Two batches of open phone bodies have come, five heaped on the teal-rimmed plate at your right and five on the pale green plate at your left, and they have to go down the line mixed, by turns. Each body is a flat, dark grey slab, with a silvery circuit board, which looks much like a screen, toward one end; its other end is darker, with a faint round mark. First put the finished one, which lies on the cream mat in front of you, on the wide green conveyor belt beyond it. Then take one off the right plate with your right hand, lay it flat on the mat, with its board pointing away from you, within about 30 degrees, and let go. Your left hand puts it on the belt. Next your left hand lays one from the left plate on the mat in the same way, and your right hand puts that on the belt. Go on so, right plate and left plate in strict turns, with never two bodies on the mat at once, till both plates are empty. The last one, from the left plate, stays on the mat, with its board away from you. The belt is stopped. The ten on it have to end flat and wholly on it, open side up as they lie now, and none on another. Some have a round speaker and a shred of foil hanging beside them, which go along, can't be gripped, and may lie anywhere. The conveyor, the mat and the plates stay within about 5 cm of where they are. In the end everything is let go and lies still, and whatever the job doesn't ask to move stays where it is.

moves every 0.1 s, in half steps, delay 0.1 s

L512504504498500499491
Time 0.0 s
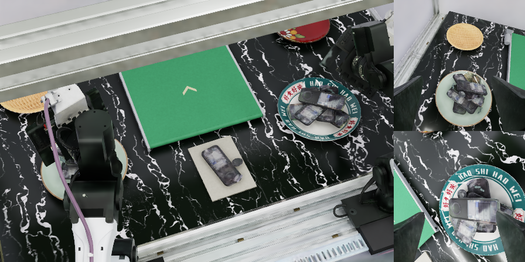C553 R581769491497563578582546465086 L434730427444513582581489558086

L524510505495502497491
L555522514489502495493
L579532517484500492500
L602540520479494489500
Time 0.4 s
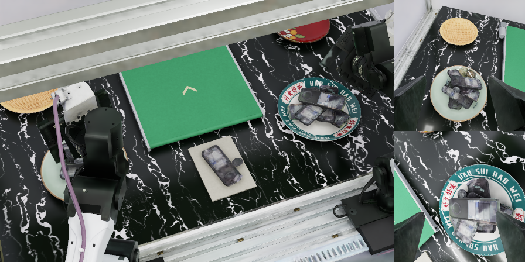C553 R581769491497563578582546465086 L443735431452519586586492550079

L608538516478486487500
L606540515479478485500
L605548514481478484500
L598562513483480485500
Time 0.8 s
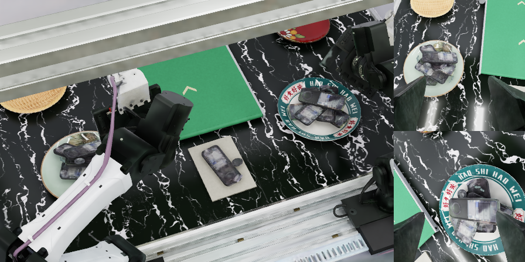C553 R581769491497563578582546465086 L469747438455540580587501549079

L597568513487484482500
L599574516487486480500
L608582521486490479500
L615590524484494479500
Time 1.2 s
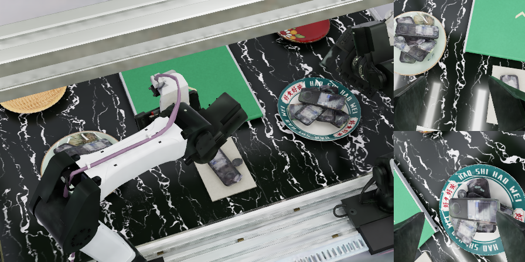C553 R581769491497563578582546465086 L485763440453551572585504552079

L621592527482496478500
L626590530485498477500
L631588534486498475500
L615578529488500479500
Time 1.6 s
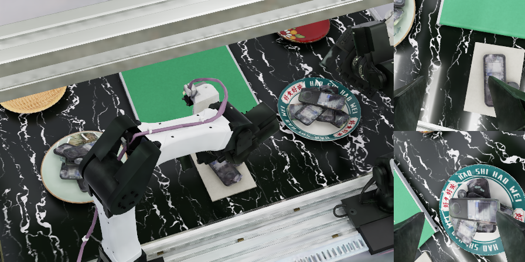C553 R581769491497563578582546465086 L502780444456562565585506552079

L597568524490500479500
L567542518495498484500
L547522513500498487500
L530500511505498489500
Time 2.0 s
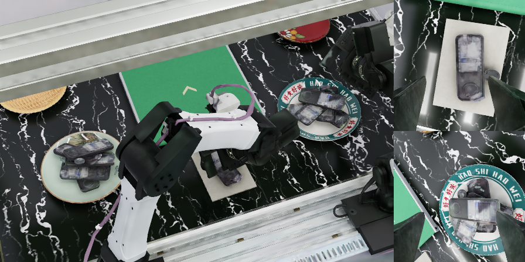C553 R581769491497563578582546465086 L510790446459568561585505552079

L521490508506500492500
L515486505505500494500
L511486505
L509486504
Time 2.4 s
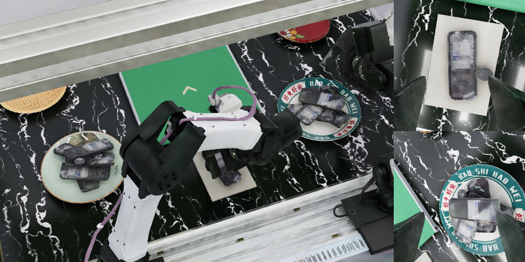C553 R581769491497563578582546465086 L512791446460568561585503552079

L507484504
L507484504
L505486503
L503488504
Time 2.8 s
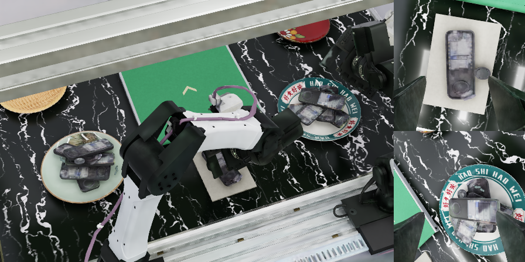C553 R581769491497563578582546465086 L513790447462568562586501552079

L499492502
L497492501
L497494501
L497494501
L497494501
L497494501
L497494501
L497494501
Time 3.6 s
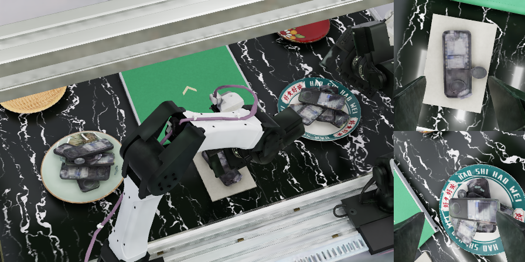C553 R581769491497563578582546465086 L513789447462568562585500552079

L497496501
L497496501
hold
hold
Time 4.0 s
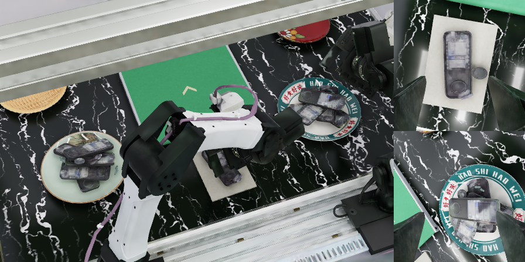C553 R581769491497563578582546465086 L513789447461568563585501552079

hold
hold
hold
hold
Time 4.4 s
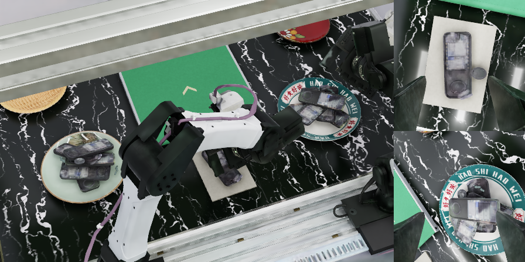C553 R581769491497563578582546465086 L514789447462568563585499552079

hold
L501510498
L502518496
L502536496499498502500
L503552495
L500564496
L498574495
L496572494497498505500
L497564496
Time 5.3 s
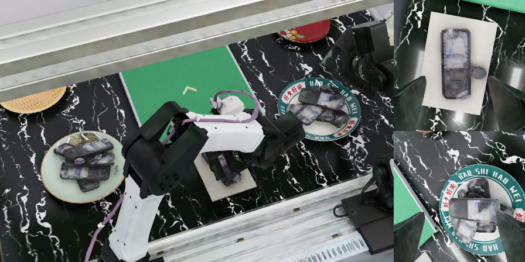C553 R581769491497563578582546465086 L514793447462567563585499553079

L497554496
L496550498
L493550496497498505500
L492550494495498506500
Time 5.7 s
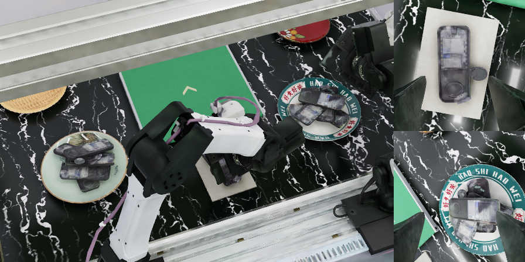C553 R581769491497563578582546465086 L515796447462567564585498553079

L492548494495498506500
L492544494495500506500
L492540494495500506500
L490538493495500506500
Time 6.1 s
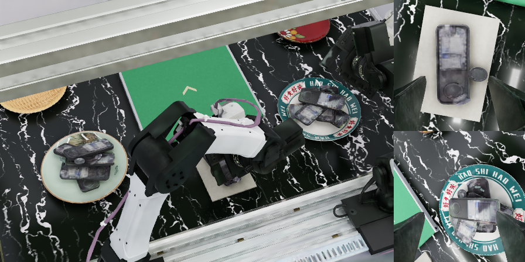C553 R581769491497563578582546465086 L515797447462567564585498553079

L490538493495500506500
L488538492495500506500
L490534493495500506500
L494520495
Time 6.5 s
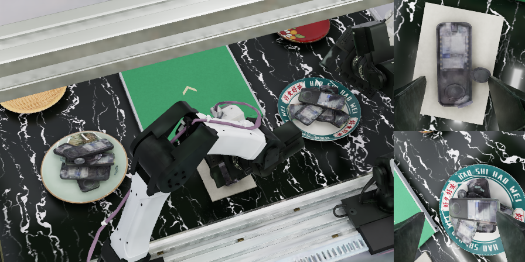C553 R581769491497563578582546465086 L513801446460567562585501553079

L500506500
hold
hold
hold
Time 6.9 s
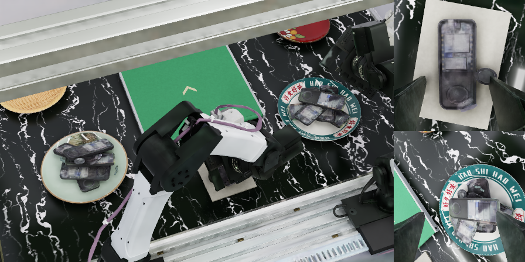C553 R581769491497563578582546465086 L513802446460567562585501553079

hold
L500498500500500500460
L500498500500500500460
L500498500500500500460
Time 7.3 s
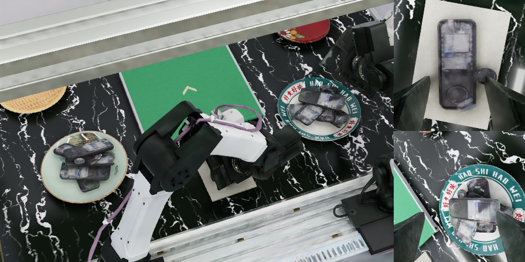C553 R581769491497563578582546465086 L514802446460567562585501553046

L498498499500500500460
L500498500500500500460
L500498500500500500460
L500488500
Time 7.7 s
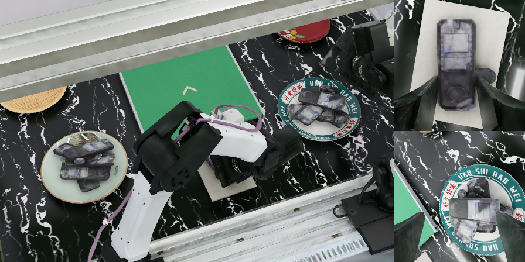C553 R581769491497563578582546465086 L514802446460567562585501553046

L500480500
L499454502
L497430505
L487408530
L478390554503504495490
L450400591503506495490
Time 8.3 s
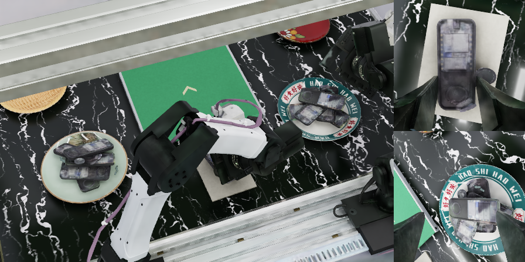C553 R581769491497563578582546465086 L513795448460567562585502553046

L424418616501508498490
L415438639501514498490
L422446651502520496490
L431446660504524493490
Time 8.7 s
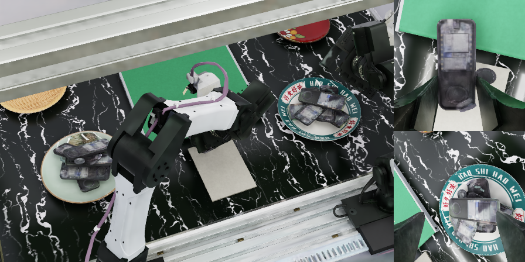C553 R581769491497563578582546465086 L493788467457568559584506554046

L438438668507528490490
L441448676509528491490
L437468674507530495490
L434494673504530497490
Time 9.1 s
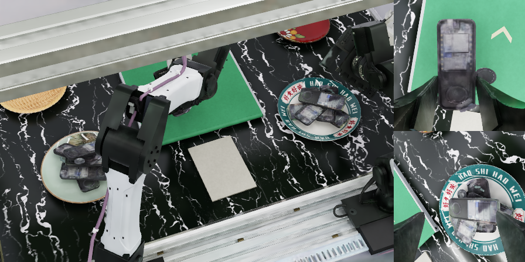C553 R581769491497563578582546465086 L481781487461568562586503550046

L430504671504530497490
L431502669507530495490
L432496667510530494490
L439492653510528494490
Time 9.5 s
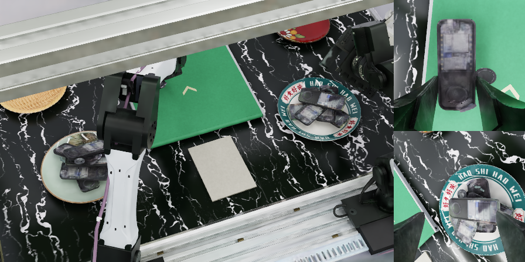C553 R581769491497563578582546465086 L465787512467570563590504543046

L446488643512526495490
L457492617509522496490
L466496595506520496490
L475508572504516497490
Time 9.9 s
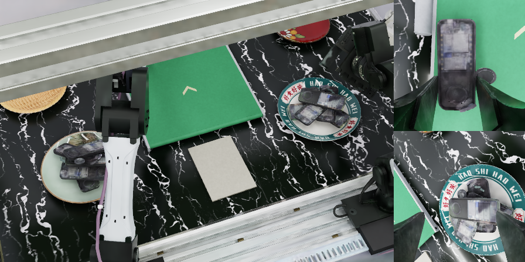C553 R581769491497563578582546465086 L456788529471568567592502538046

L480514557502514496490
L488522541502512496490
L494524530504510497490
L497520523504508496490
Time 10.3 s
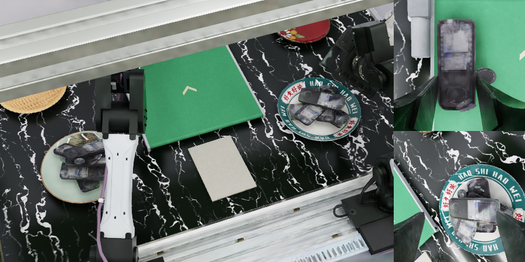C553 R581769491497563578582546465086 L454793533473570566593503536046

L499512524508506497490
L499508524509506496490
L498506526511506496490
L498504526511506496490
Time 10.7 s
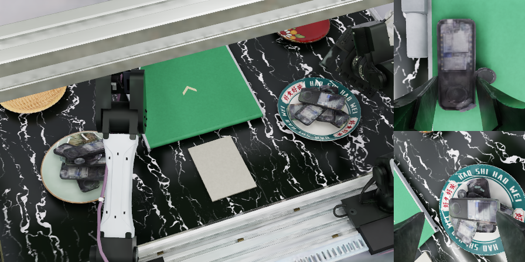C553 R581769491497563578582546465086 L454795533473571565594503535046

L499506524511506496490
L498506521509506496490
L498506521509506496490
L498500521509506496490
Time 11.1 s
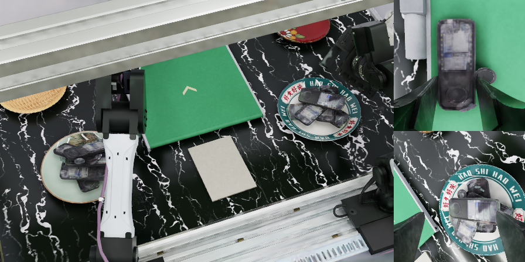C553 R581769491497563578582546465086 L454795533473570566594503535046

L498500521509506496490
L498500521508506497490
L497500519508504497490
L497502514505502498490
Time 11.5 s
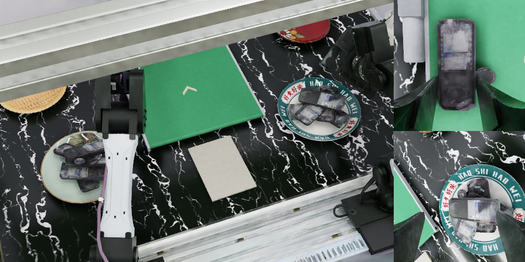C553 R581769491497563578582546465086 L454796535475569568594501534046

L502498510
L504494506
L503492504
L504492502
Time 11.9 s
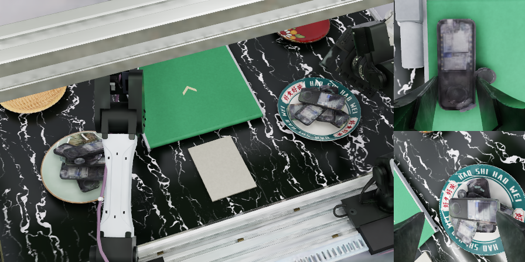C553 R581769491497563578582546465086 L454797536476569568594500533046

L502492501
L502492501
L502492501
L502492501
L502492501
L502492501
R497502501496488500482 L502492501502500501519
R496504500490478497481 L501492503502500501519
R489508499477448493486 L499488502502500501518
R482506500466422487500 L497486501
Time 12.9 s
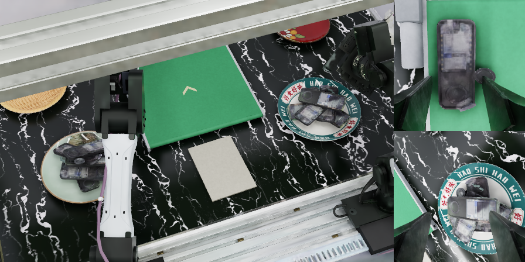C553 R582771490491569572585542469068 L454796536476569569594500533064

R471498499456390480500 L499468502
R461496494452368476500 L499452502
R458510481449356468500 L497430487
R462518468449352463500 L495424470496500500500
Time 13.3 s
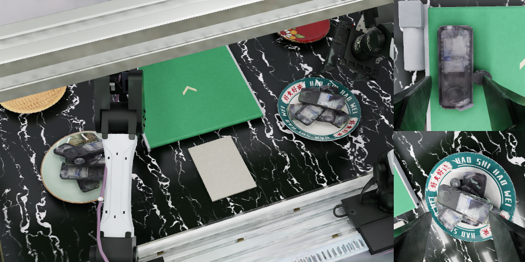C553 R579774495472587540596527509068 L454791538476566571594499533064

R472522462454356454500 L487430424489500499500
R479526458457358447500 L480416392487500498500
R484530456465364440500 L470408351488500496500
R499530462472372435500 L462402340496500496500
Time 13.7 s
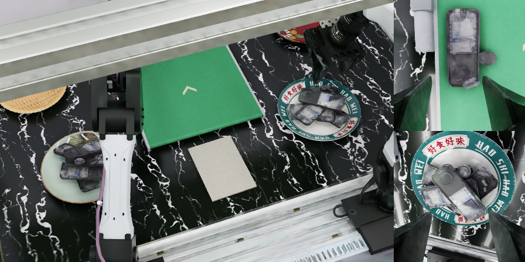C553 R573779494477597508580514559068 L453786525476572565594502533064

R512530472483394440500 L456418328496500496500
R518528482491414446500 L456438328496500496500
R523520489495444462500 L460456330494502495500
R521514495497464474500 L463470327490504493500
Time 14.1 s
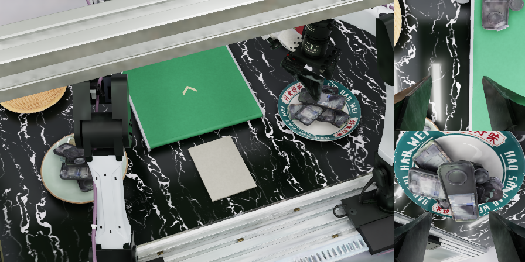C553 R572785491502600497545502589068 L445774495476575561594501535064

R519508494496480485500 L465480324490504493500
R515504492495488488500 L465488319487504494500
R510504489493492492500 L470498310484504492500
R506502487494494495500 L471504307481506493500
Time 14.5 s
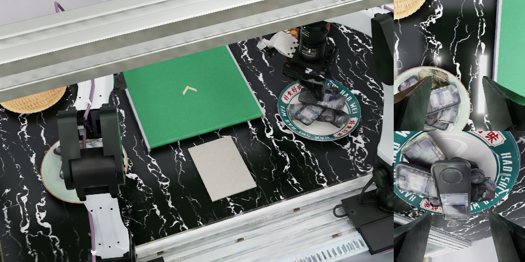C553 R573785492505600498541499591068 L439770473477576561594500535064

R506502487494496495500 L477514323479506492500
R504500487494496495500 L485524338477508493500
R504500487494496495500 L496532382479508492500
R504502487493498496500 L506540411479508492500
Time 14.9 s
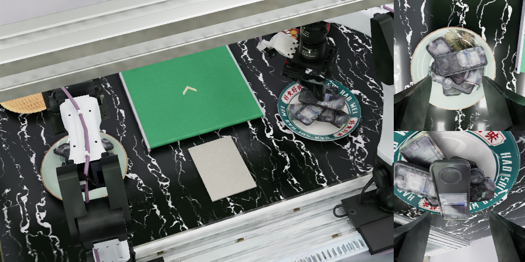C553 R573786492506600498540500592068 L433767451476577559593501537064

R505500489495498497500 L513540442482508491500
R504500493 L515536461484508492500
R502500496 L513528469486506493500
L512524472487504494500
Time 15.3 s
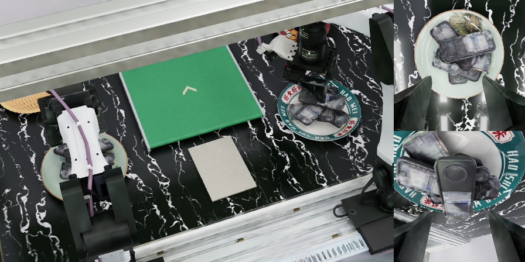C553 R574786490508600495539501592068 L433769447479580557594501534064

L512524472487502494500
L511524474490502493500
L510522476490502493500
L507516481493500496500
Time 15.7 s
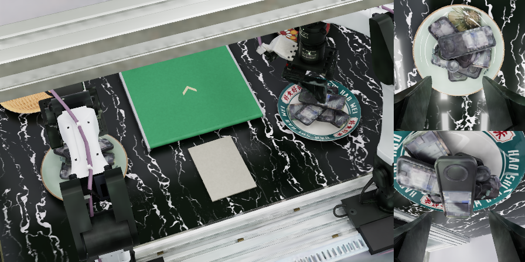C553 R574786490508600495539501592068 L434772444481582553594500533064

L504506491
hold
hold
hold
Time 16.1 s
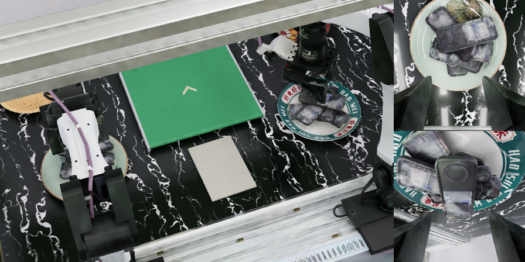C553 R574786490508600495539501592068 L435772443481583553594500533064

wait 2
R501504498503500499506
R502510496505500498506
R504520497507500499505
R501524503509500500500
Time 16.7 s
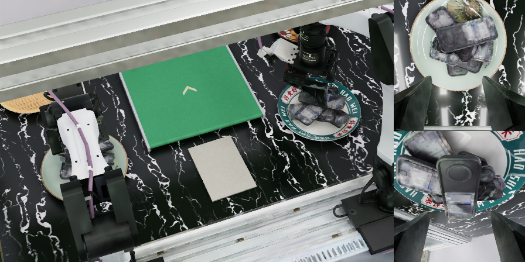C553 R575788488510599493539503592074 L435772443481583553594500533064

R497518510513500502500
R495514515513502502500
R495508515512502504500
R493506514512502504500
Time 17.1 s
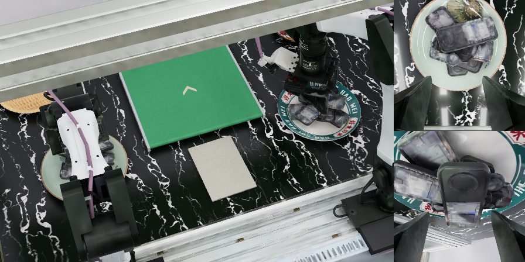C553 R576792488510599494538501592074 L435772443481583553594500533064

R494506513510502503500
R496504512508502502500
R494500513508502502500
R495498511507502504500
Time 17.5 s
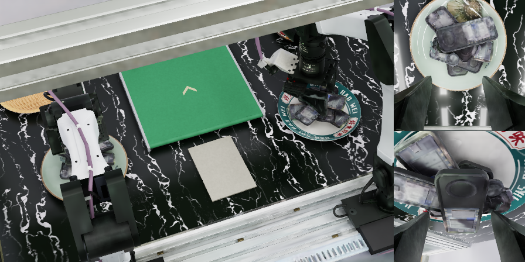C553 R575794488510599496538500592074 L435772443481583553594500533064

R496498509505502503500
R496496507
R496496507
R496496507
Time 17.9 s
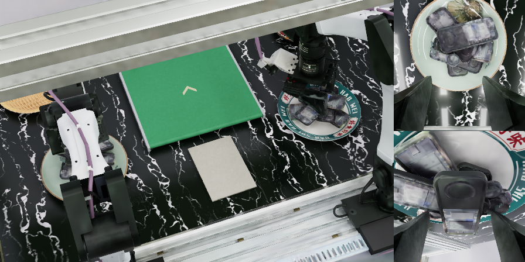C553 R575794488510599496538500592074 L435772443481583553594500534064

R496496507
R497496505
R498496504
R499496502
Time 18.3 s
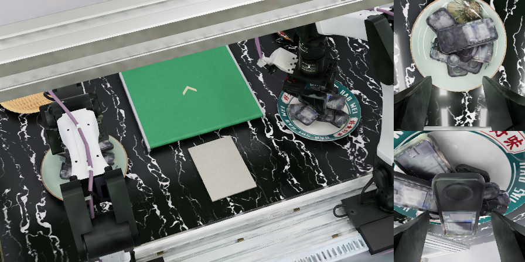C553 R575794489509600497538499592074 L435772444481583553594500534064

R499494502
R500494500
R500496500
R500494500
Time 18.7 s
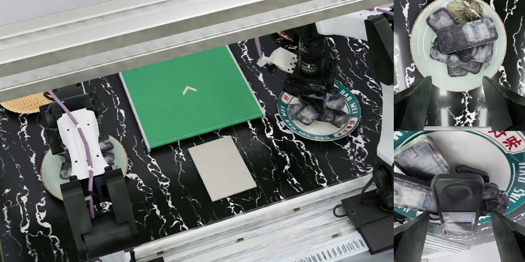C553 R575794489509600497539499592074 L435772444481583553594500534064

R502496501
R502498501
hold
hold
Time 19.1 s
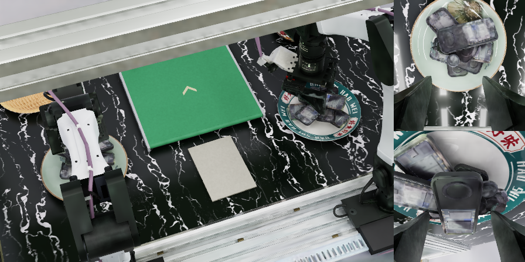C553 R575794489509600498539498592074 L435772444481583553594500534064

hold
R502500501500500500460
R500500500500498500460
R500500500500498500460
R500500500500498500460
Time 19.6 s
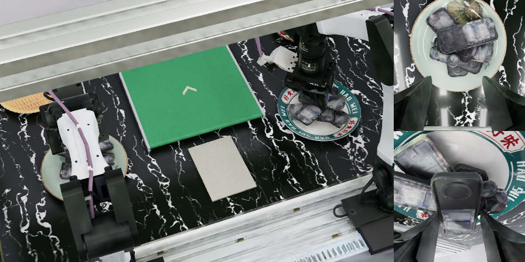C553 R575794489509600498539498592046 L435772444481583553594500534064

R500500500500500500460
R500500500500500500460
R500492500
R500486500
R497466496500496500490
R492448494500490500490
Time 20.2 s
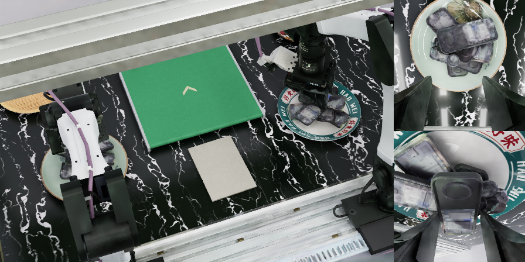C553 R575793489509600498539499592046 L435772444481583553594500534064

R465440480500466500490
R439438470501442503490
R404458441498406504490
R382476423496380504490
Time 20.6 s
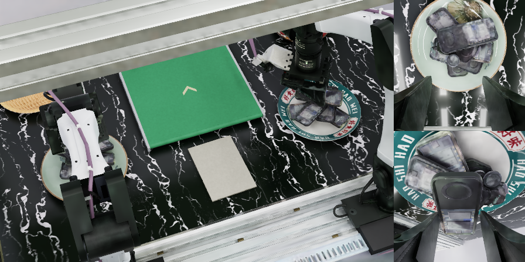C553 R565785483508600502511497599046 L435772444481583553594500534064

R370490415496364504490
R370504411494354504490
R378518414492350503490
R378524421492348503490
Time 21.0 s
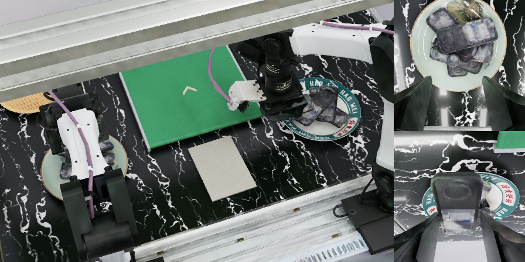C553 R548784471505600505452498587046 L435772444481583553594500534064

R381530429489350504490
R383538430488352501490
R389544436489368499490
R391548436490382497490
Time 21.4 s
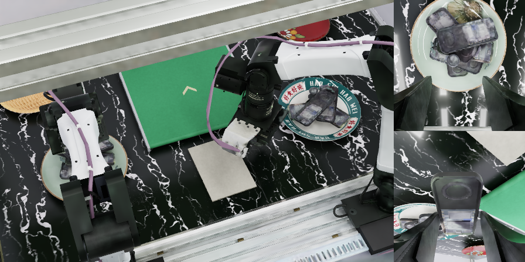C553 R533787460502600504407500536046 L435772444481583553594500534064

R394540443491406500490
R396532448492426503490
R412536456492446503490
R429542462493460501490
